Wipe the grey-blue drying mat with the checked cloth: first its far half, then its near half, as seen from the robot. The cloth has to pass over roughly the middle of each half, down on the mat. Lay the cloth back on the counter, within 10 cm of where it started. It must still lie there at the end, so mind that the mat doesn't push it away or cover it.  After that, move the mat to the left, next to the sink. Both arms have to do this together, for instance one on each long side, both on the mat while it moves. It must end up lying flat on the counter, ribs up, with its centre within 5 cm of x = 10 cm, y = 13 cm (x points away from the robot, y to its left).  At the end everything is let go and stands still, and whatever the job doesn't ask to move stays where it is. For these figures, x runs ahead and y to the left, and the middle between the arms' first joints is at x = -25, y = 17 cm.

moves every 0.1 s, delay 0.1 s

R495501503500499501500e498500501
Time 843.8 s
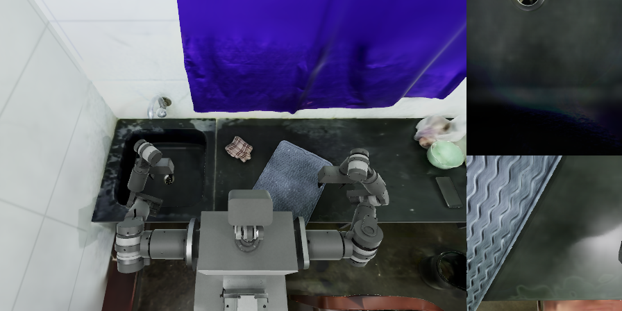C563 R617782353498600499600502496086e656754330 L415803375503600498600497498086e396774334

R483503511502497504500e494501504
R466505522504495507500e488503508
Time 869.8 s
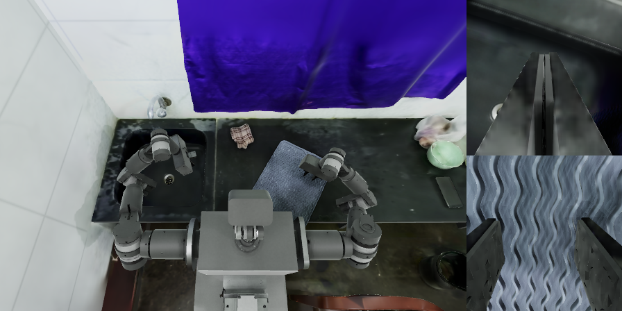C563 R606798365495600506587507451036e650763327 L457773378524597506530499404000e396745353

R532500466494504495500e518500484
R512500487498502498500e507500494
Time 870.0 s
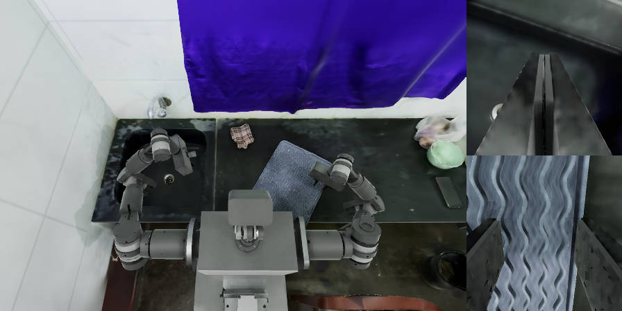C563 R614799357500600501585501447036e654763324 L457773378524597506530499404000e396745353

R502500498
R500500500
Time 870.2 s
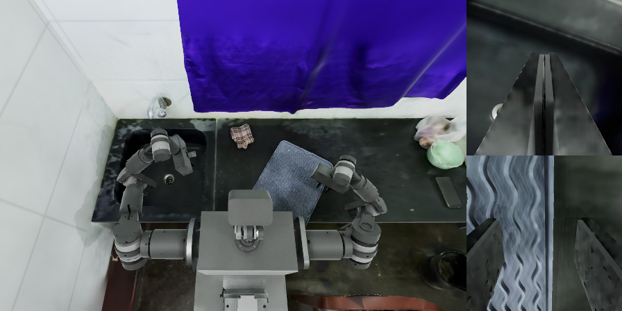C563 R615799356500600501585501447036e655763323 L457773378524597506530499404000e396745353

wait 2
L506502501e503501501
L520506503499501497500e508503502
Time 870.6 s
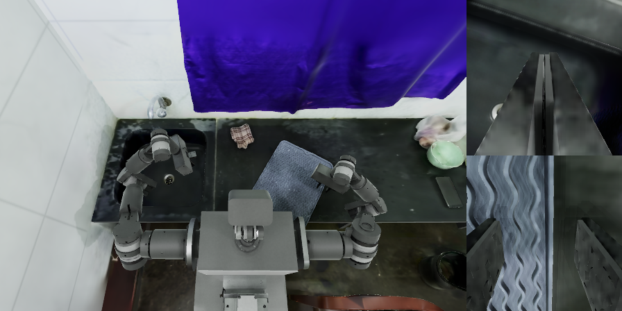C563 R615799356500600501585501447036e655763323 L457773378524597507530499404000e396745353

L538511505498503492500e514508502
L555516507497504489500e520512502
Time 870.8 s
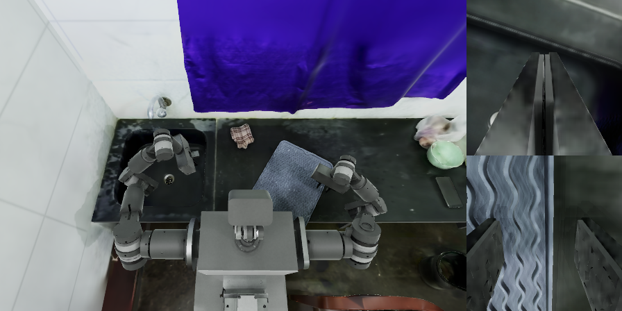C563 R615799356500600501585501447036e655763323 L465775379529596505528496404000e399747353

L568520507497504487500e527513502
L578522507498505486500e532515501
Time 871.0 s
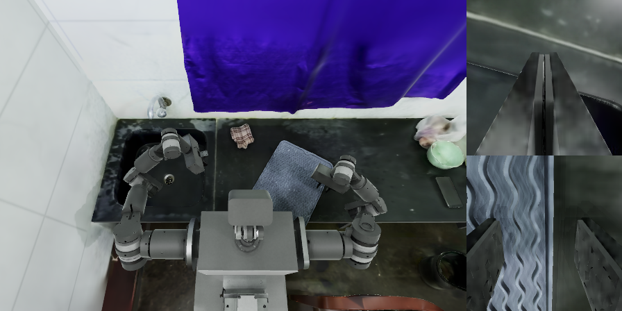C563 R615799356500600501585501447036e655763323 L476779380536593502525493404000e403749354

L584524507499505485500e535516500
L587524506501504485500e537516498
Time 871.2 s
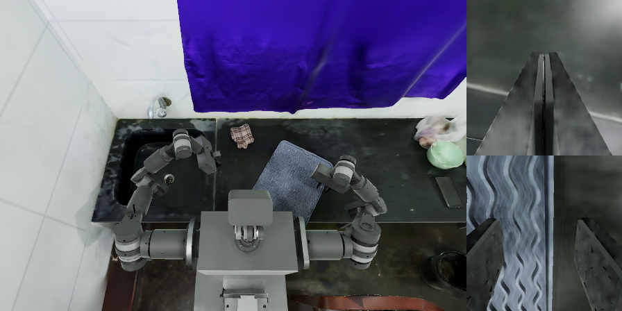C563 R615799356500600501585501447036e655763323 L493783382546589500521489403000e410752354

L586524504503504486500e539515496
L583521501504504486500e539513494
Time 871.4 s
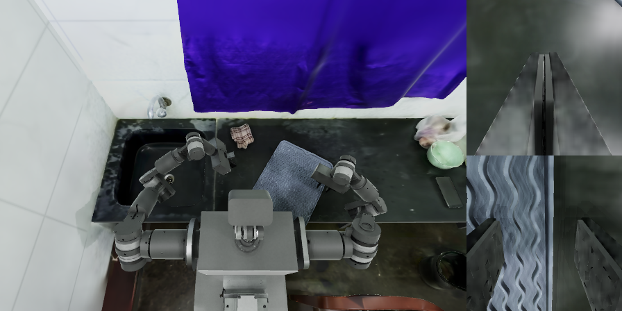C563 R615799356500600501585501447036e655763323 L511789383555583499516488402000e418755353

L578518499505504487500e537511492
L570515497506504489500e534509492
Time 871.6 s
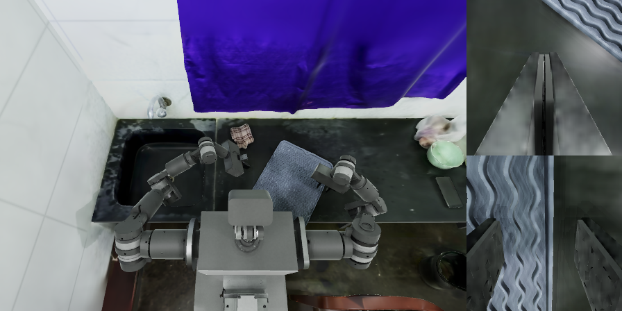C563 R615799356500600501585501447036e655763323 L529793383563577500512490401000e425758351

L560511495507503490500e530507492
L548508495506503492500e524506492
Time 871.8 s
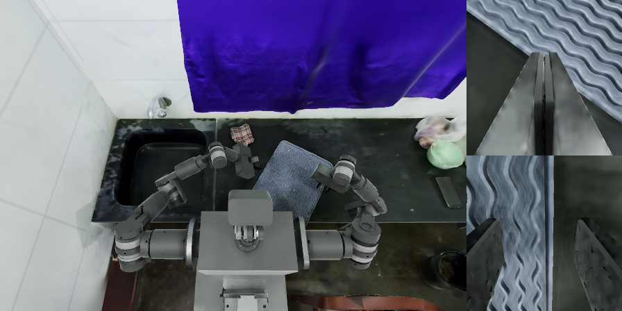C563 R615799356500600501585501447036e655763323 L543796382569572502509494401000e432760350

L535505495505503494500e518503494
L521502496503501496500e510502496
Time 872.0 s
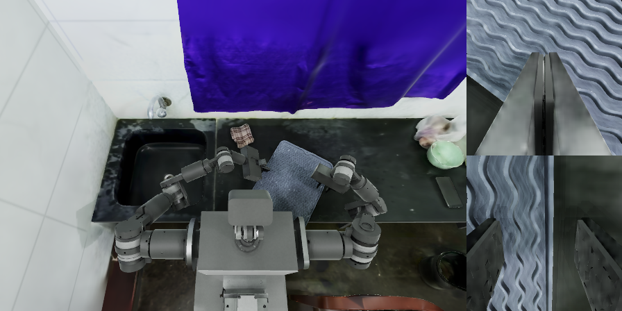C563 R615799356500600501585501447036e655763323 L552798381573568503507497400000e437761348

L508501499e504501498
L501500500
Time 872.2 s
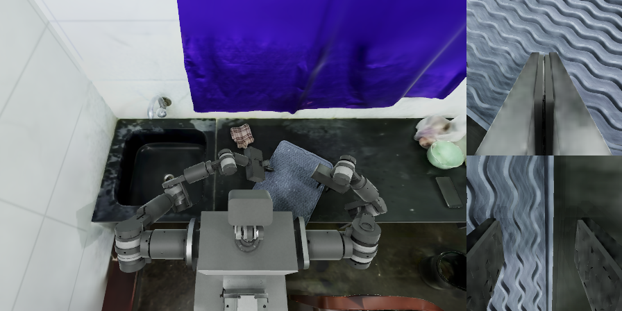C563 R615799356500600501585501447036e655763323 L555798381575566504506499400000e439761347

hold
hold
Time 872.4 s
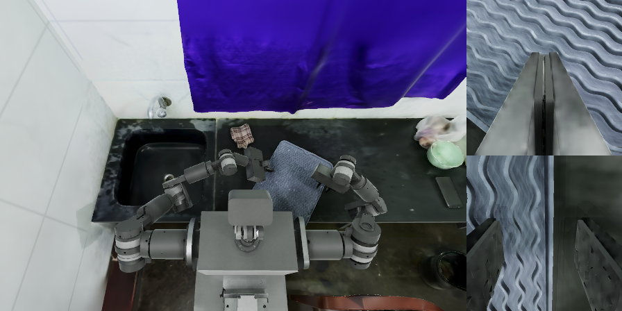C563 R615799356500600501585501447036e655763323 L555798381575566504506499400000e439761347

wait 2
R501502500 L500502500
R501503500 L500504500
R501504499 L500504500
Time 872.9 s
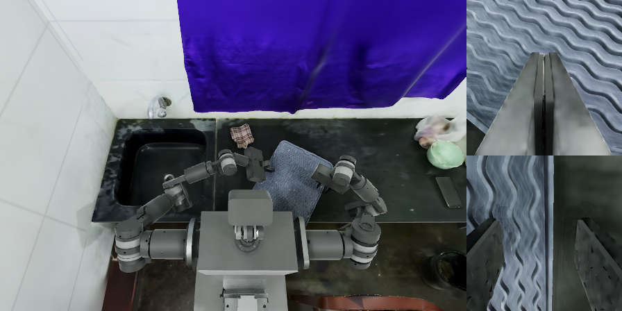C563 R614799356499600501584501447036e655764323 L556798381575566504506499400000e439761347

R501504499 L500503500e506507494
R500503500 L500503500e506508493
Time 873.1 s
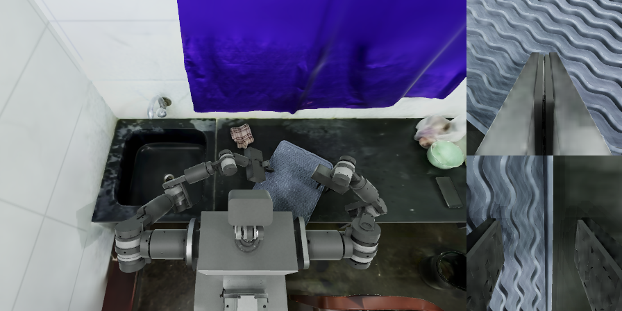C563 R615800356499600501584501446036e656764322 L556799381575566504506499400000e439762347

R500502500 L500503499
R501502500 L500502500
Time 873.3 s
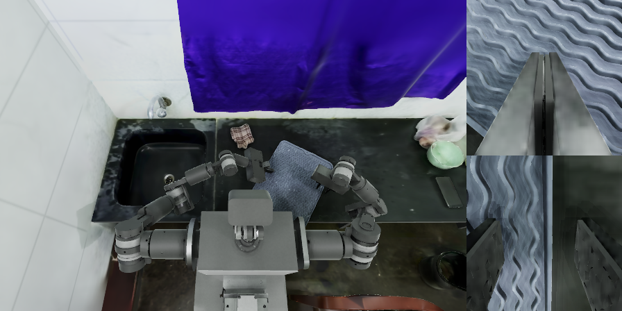C563 R615800356499600501584501446036e656764322 L556800380575566504506499400000e440764345

R501502500500499500493 L500502500
R500502500500499500493e504496499 L500503500
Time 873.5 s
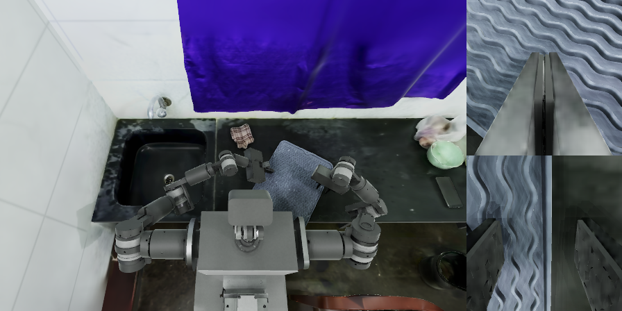C563 R615801356499600501585501447032e656764321 L556800380575566504506499400000e440764345

R500502500e503496499 L500503500
R500502500 L500503500
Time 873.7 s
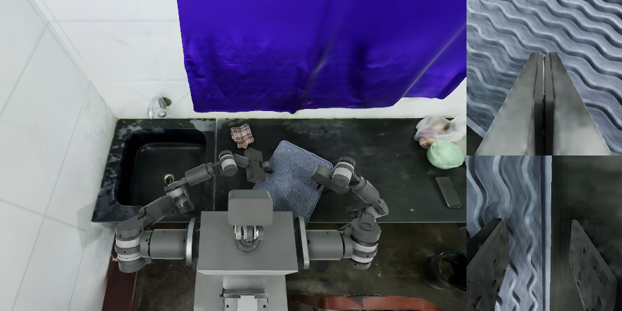C563 R615802355499600500585501447031e657764321 L556800381575566504506499400000e440764345

R500502500 L500502500e504504496
R500502500 L500502500e504504496
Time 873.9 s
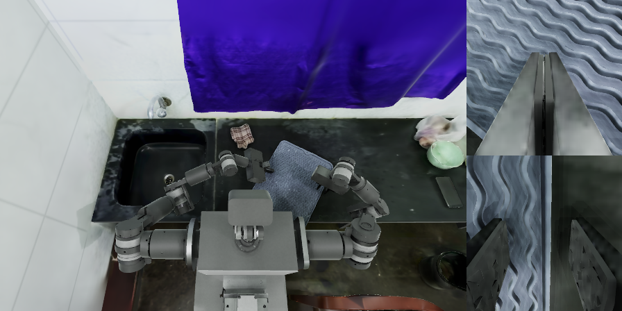C563 R615802356499600501585501447030e657764321 L556800381575565504506499400000e440765344

R500502500 L500503500
L499503500
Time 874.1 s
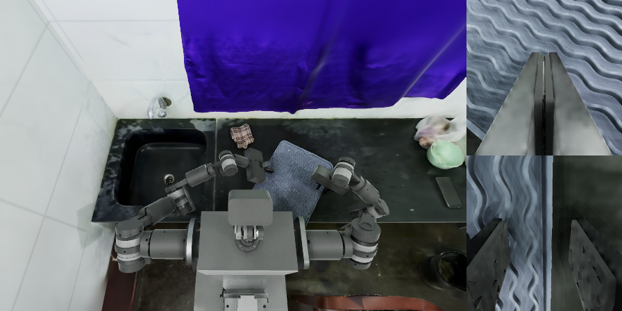C563 R615802356499600501585501447030e657764321 L556800381576565504506499400000e441765344

R500502500500500500470 L499503500
R500502500500500500470 L500503500
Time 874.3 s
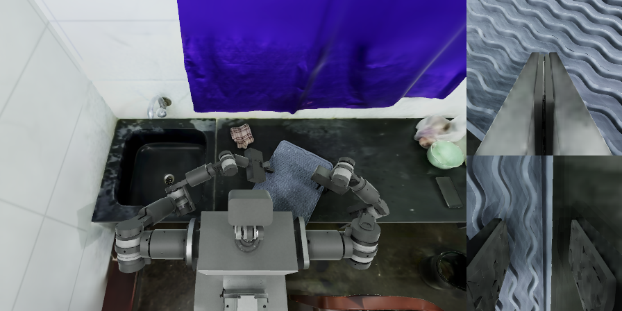C563 R615802356500600500585500447009e657764320 L556801381576565504506499400000e441765344

R499501500500500500492
R500500501500500500492
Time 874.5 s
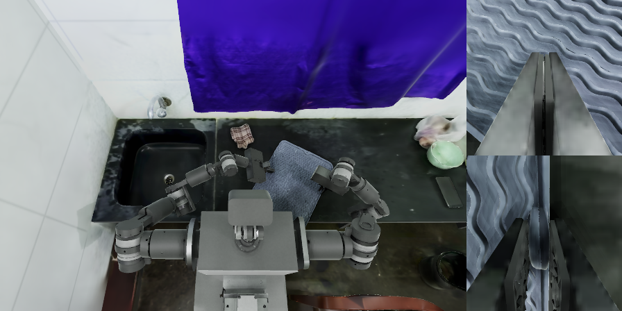C563 R615803356500600500585500447009e657764320 L556801381576565504506499400000e441766344

R500500501500500500492
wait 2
R498500502500497500492 L495501495500501502500
R495499505500494500492 L490500491500501503500
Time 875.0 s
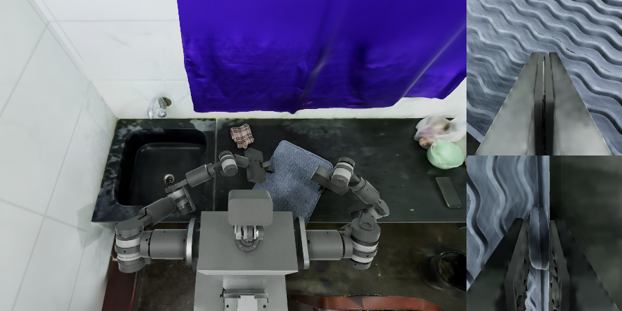C563 R615803356500600500585500447009e657764320 L556801381576565505506500400000e441766344

R494499505500493500492 L489500490500501503500
R495499504500495500492 L491501493
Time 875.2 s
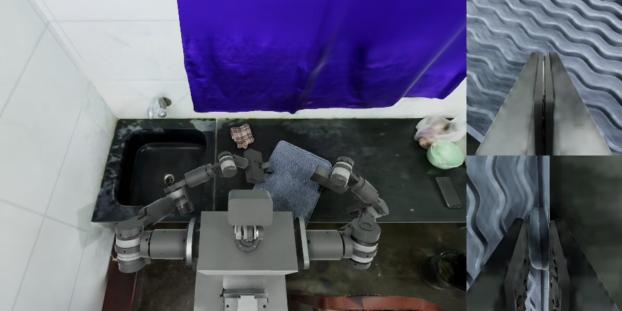C563 R614803357500600500588500452009e656764321 L554800378574567504505501400000e439766344

R495499504500494500492 L491501493500501502500
R494498506500493500493 L490501491500501503500
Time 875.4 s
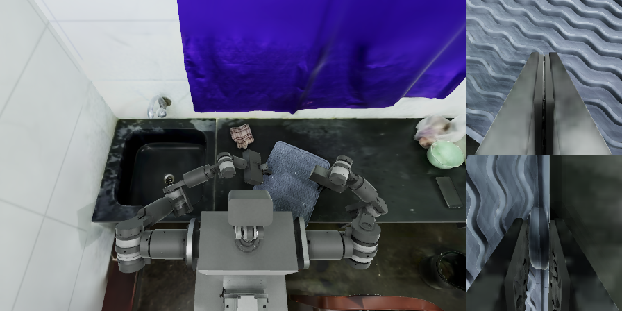C563 R613803358500600501589500454009e656763322 L552800377574568504504501400000e438767344

R493498506500492500492 L489501490500501503500e498508495
R494499504500494500492 L492502493e500508494
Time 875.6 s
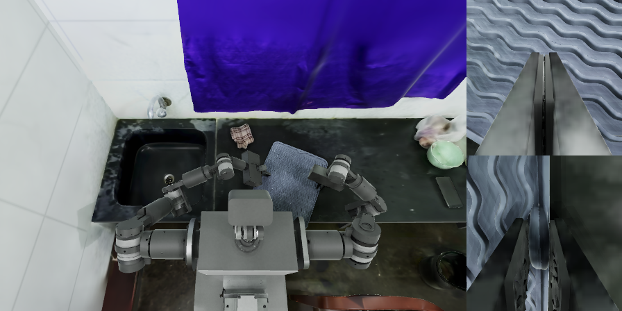C563 R612802359500600501591500459009e655763324 L550800375572570503503501400000e437768343

R494500504500495500492 L492502493499501502500
R493500505500493500493 L490501491500502503500
